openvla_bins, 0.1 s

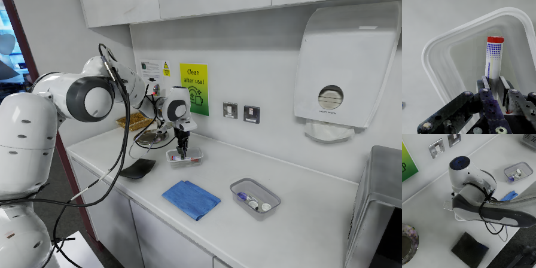R -84 112 1052, 3 92 40, 20 -40 90, 17. Camera 574, -4 -91 -42

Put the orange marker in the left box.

128 130 129 128 128 128 0
